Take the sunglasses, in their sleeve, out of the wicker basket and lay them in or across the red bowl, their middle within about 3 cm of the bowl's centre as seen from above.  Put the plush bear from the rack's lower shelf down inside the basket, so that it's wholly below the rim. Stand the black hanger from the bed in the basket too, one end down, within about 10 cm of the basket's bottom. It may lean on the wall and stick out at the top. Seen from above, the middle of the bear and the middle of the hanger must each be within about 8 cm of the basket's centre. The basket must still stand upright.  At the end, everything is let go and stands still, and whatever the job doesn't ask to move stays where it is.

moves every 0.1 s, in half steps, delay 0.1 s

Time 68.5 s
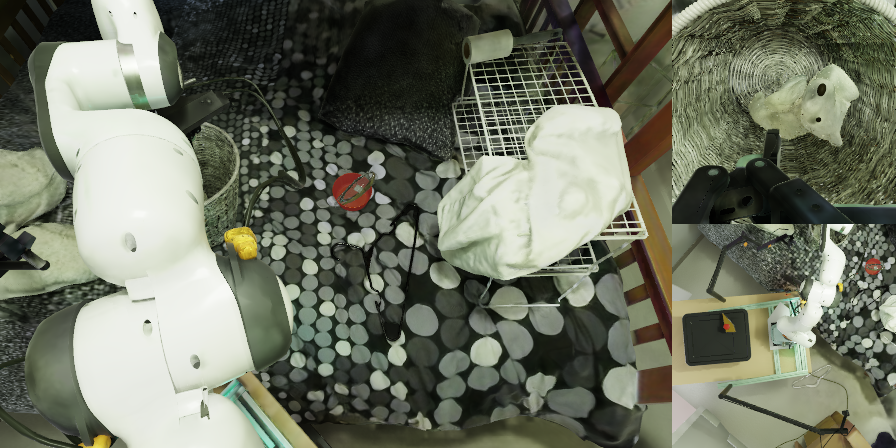C563 R416667374487599491436484425072e463590267

hold
R496500501
R496500501
R496500501
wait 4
R501500504
R501500504
R501502504
R501502504
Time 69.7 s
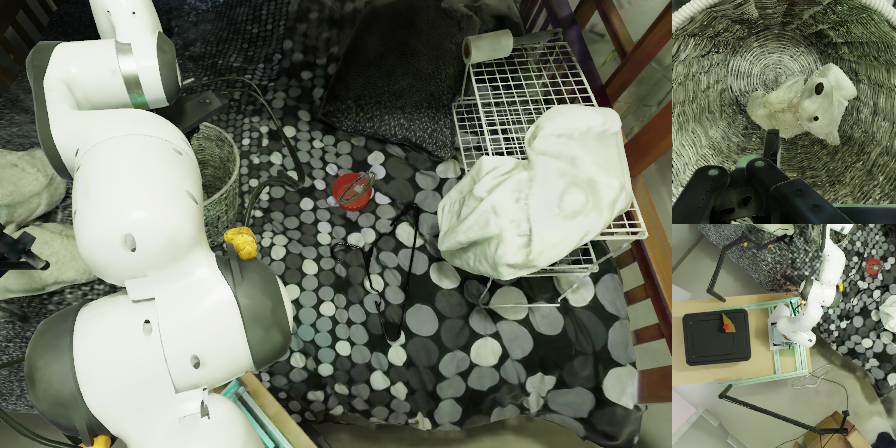C563 R415667374487599490436484425072e463590267

R500504502
R500504502
R498504502
hold
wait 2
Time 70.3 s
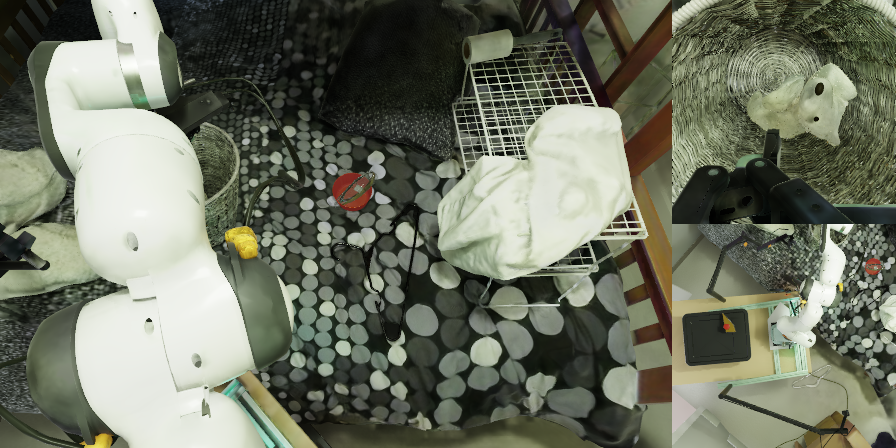C563 R415667374487599490436484425072e463590267

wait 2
R531500500500506498500
R562500498500510498500
R589502496502516498500
R581502492503514496500
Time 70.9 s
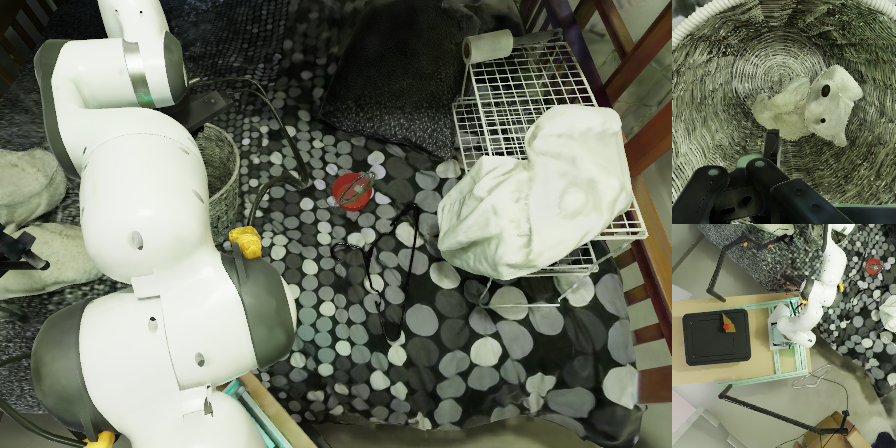C563 R419667375487599490434484426072e464590267

R585500485505514497500
R584498480507516497500
R591498476507518497500
R577498475507514497500
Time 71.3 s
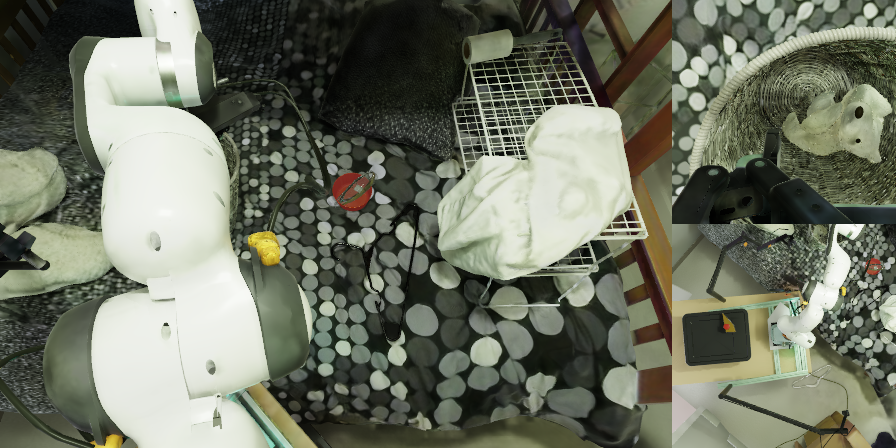C563 R431668376487599491429485432072e468588266

R581498474507516497500
R585500474507516497500
R593500476507518497500
R576500477507514497500
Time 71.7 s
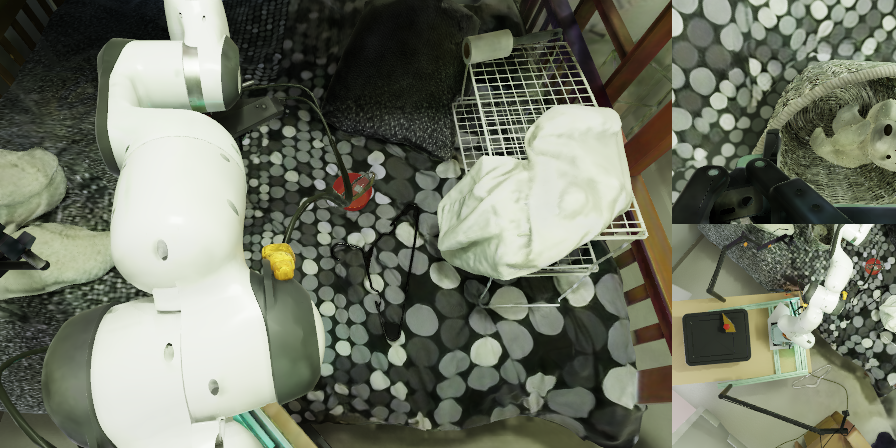C563 R443668376488599494423487437072e471585262

R578500477506516499500
R582500476507516497500
R593500476507518497500
R576500477507514497500
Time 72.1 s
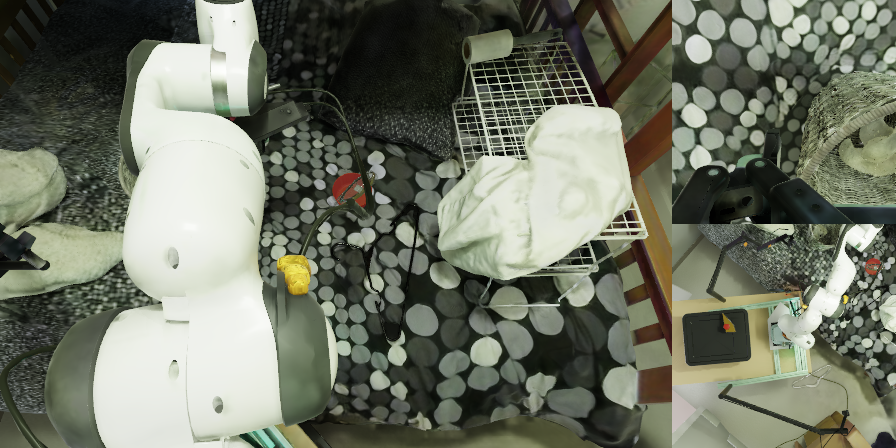C563 R455668375489599495419488443072e473583260

R578500477506516499500
R581500476508516500500
R591500476509518498500
R574500476507514497500
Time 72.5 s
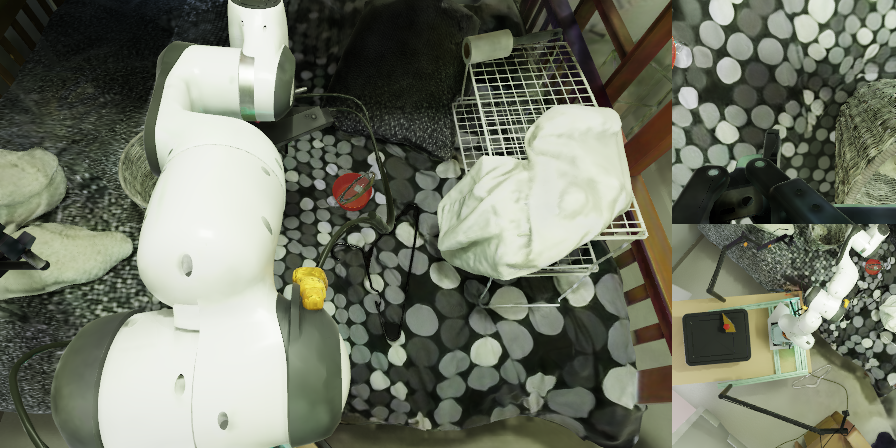C563 R467668375490599498414490450072e476582258

R576500477507516497500
R580500478507516497500
R590500478509518498500
R574500478506516499500
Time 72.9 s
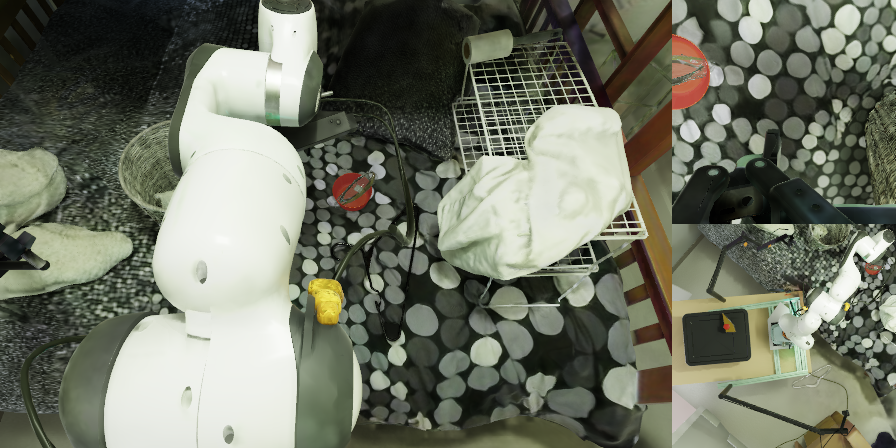C563 R479668374491600499411492456072e478581256

R576500477506516499500
R580500480506516499500
R588500479509518498500
R571500480509514498500
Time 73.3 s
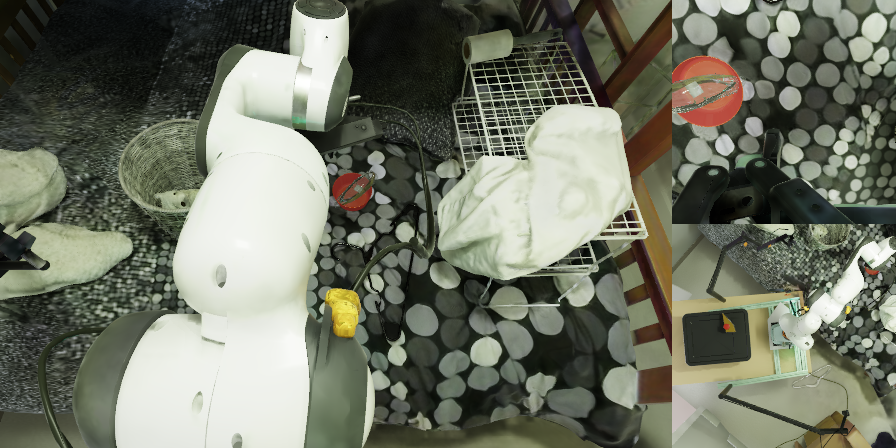C563 R491669373492600501407493463072e480581255

R574500478509516498500
R578500479507516497500
R588498479507518497500
R571498480506516499500
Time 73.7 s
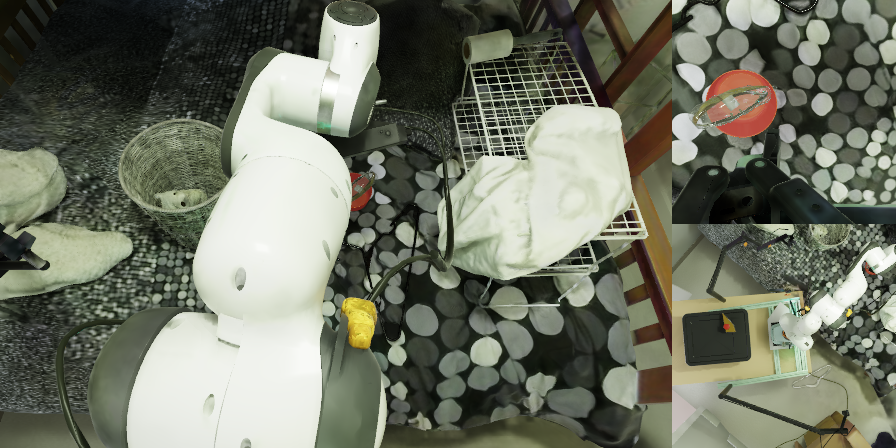C563 R503669373494600503405495470072e483581255

R575500483506516499500
R579500485509516498500
R588500487509518498500
R571502490507516497500
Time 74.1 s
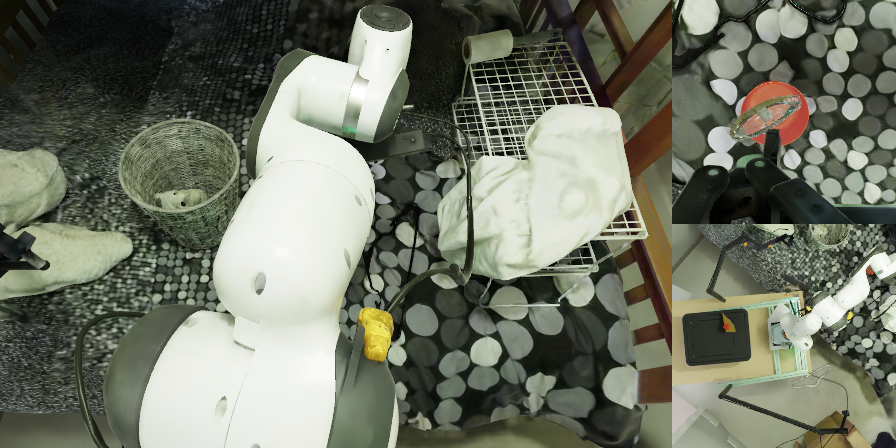C563 R515669371495600505403496478072e485581254

R576504489506516499500
R579504492507518497500
R589504496507518497500
R597504493507518497500
